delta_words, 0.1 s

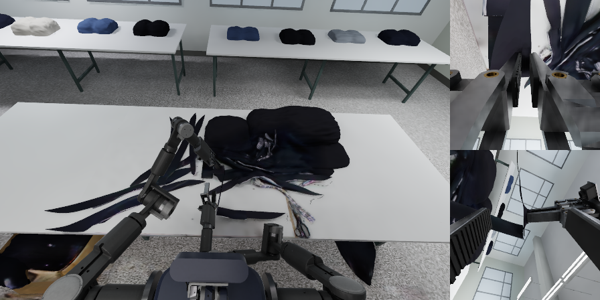R -42 875 540, 3 -4 100, -38 -92 -2, 75. L -11 843 650, 49 87 3, -8 1 100, 9. Camera 1211, 2 74 67, 100 -3 0

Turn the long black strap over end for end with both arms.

R right 0 L right 4 up 4 tipaway 0 close 4
